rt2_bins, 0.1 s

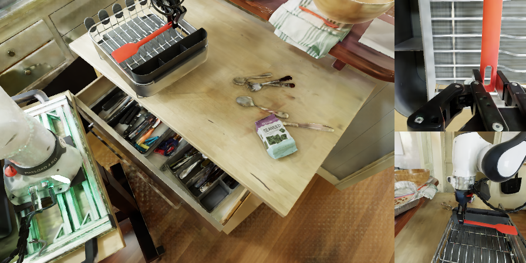R 528 262 162, -1 0 -100, -21 98 0, 21. Camera 242 -433 778, 22 40 -89, 88 -48 1

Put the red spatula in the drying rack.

0 128 128 120 128 128 128 255
